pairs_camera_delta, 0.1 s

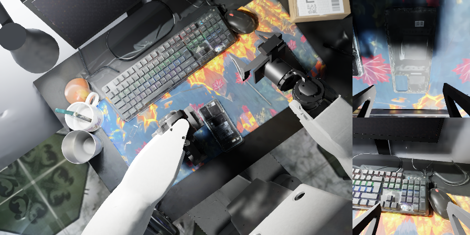R 186 -193 765, -60 -67 44, 75 -66 1, 89. L 5 38 839, 0 6 100, -80 59 -4, 88. Camera 904, 0 -7 -100

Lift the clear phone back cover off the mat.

R: grip=-1 | L: position x=+1 y=+2 z=+9 rotation rx=-0.1 ry=+0.3 rz=+0.1 grip=+2
